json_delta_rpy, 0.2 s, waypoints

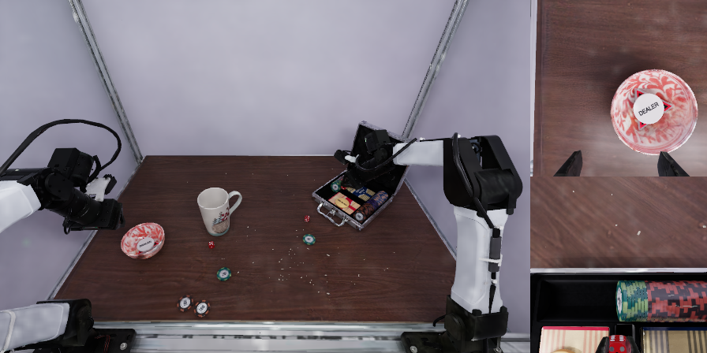R 499 -276 69, 43 39 -82, 67 -74 0, 15. L 238 409 151, 41 1 -91, 4 -100 0, 57. Camera -178 6 652, 77 1 -63, 1 -100 0

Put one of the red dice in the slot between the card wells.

{"right": {"position": {"x": 2.6, "y": -8.1, "z": -14.4}, "rotation": {"roll": -0.3, "pitch": -0.5, "yaw": 0.0}, "grip": 0.00}, "left": {"position": {"x": -0.1, "y": 0.0, "z": 0.1}, "rotation": {"roll": 0.0, "pitch": 0.1, "yaw": -0.1}, "grip": 0.59}}
